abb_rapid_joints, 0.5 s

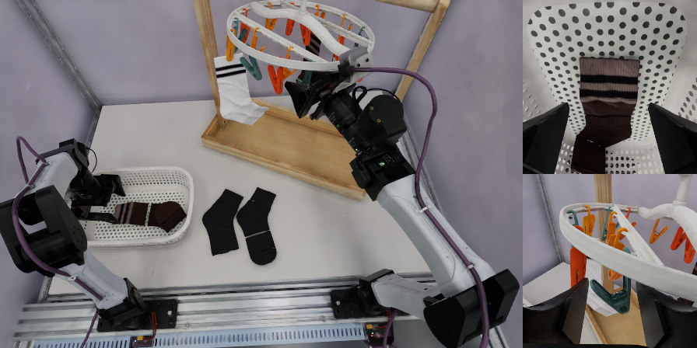R joints 20 68 67 16 -13 4, 366 -126 447, 81 53 26, 56 -83 -1, 52. L joints 21 102 72 -60 -5 -67, 294 398 59, -1 8 -100, 100 -4 -1, 85. Camera -126 -29 888, 52 -1 -85, -5 -100 -2
T_ROB_R: MoveAbsJ [19.9,68.3,66.9,15.8,-13.0,4.4], vmax, fine, tool0;
T_ROB_R: g_MoveTo 51.8;
T_ROB_L: MoveAbsJ [20.9,102.1,72.4,-59.8,-4.6,-67.4], vmax, fine, tool0;
T_ROB_L: g_MoveTo 85.1;

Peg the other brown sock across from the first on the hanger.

T_ROB_R: g_MoveTo 41.4;
T_ROB_L: MoveAbsJ [21.3,101.4,66.5,-52.3,-4.7,-66.4], vmax, fine, tool0;
T_ROB_L: g_MoveTo 85.8;
